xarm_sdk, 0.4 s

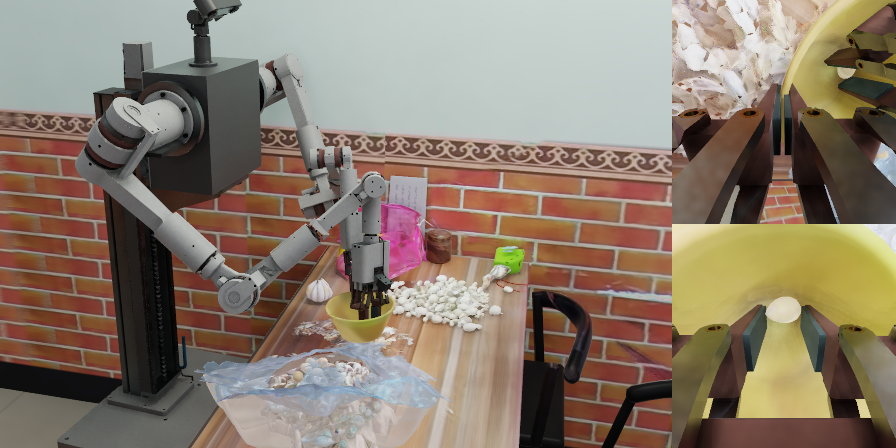R 484 -202 100, 6 -19 -98, -42 -90 14, 29. L 428 -131 134, 18 -32 -93, 48 -80 36, 2. Camera 942 -1678 904, -32 88 -34, 94 34 0
right.set_servo_cartesian([484.4, -202.4, 99.8, 171.6, -7.5, -24.0])
right.set_gripper_position(311)
left.set_servo_cartesian([428.4, -131.0, 134.3, 158.7, 0.4, 30.7])
left.set_gripper_position(20)

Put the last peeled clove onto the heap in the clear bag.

right.set_servo_cartesian([484.1, -201.8, 110.7, 171.7, -7.5, -23.9])
right.set_gripper_position(105)
left.set_servo_cartesian([430.2, -131.3, 138.5, 158.4, 0.3, 30.4])
left.set_gripper_position(0)
